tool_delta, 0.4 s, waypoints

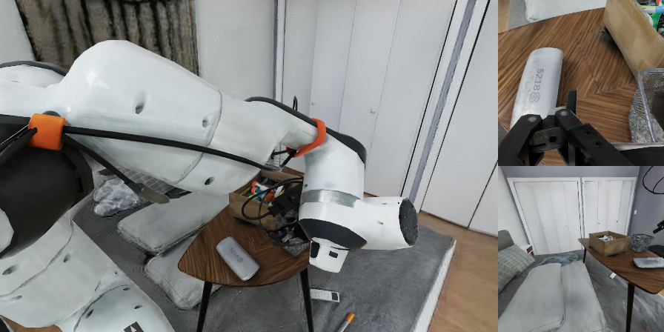R 69 445 527, -48 58 66, 77 -8 63, 67. Camera 590, -1 44 90, 100 3 0

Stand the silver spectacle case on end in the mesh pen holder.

R476448530499493507509
